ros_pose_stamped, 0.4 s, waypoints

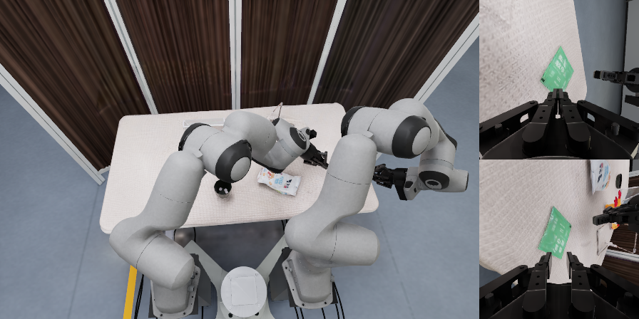R 330 -573 78, 45 65 -61, 35 50 79, 22. L 393 -398 73, -25 -74 -63, -24 -58 78, 1. Camera -192 21 1113, 52 -4 -85, -7 -100 0
right_pose: {position: {x: 0.3297, y: -0.5735, z: 0.0776}, orientation: {x: 0.270, y: 0.857, z: 0.419, w: 0.132}}
right_gripper: {position: 0.0223}
left_pose: {position: {x: 0.3935, y: -0.3983, z: 0.0729}, orientation: {x: 0.887, y: -0.164, z: -0.064, w: 0.428}}
left_gripper: {position: 0.0012}

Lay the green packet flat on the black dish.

right_pose: {position: {x: 0.3294, y: -0.5734, z: 0.0775}, orientation: {x: 0.270, y: 0.857, z: 0.419, w: 0.131}}
right_gripper: {position: 0.0219}
left_pose: {position: {x: 0.3967, y: -0.4189, z: 0.0673}, orientation: {x: 0.885, y: -0.157, z: -0.080, w: 0.431}}
left_gripper: {position: 0.0004}
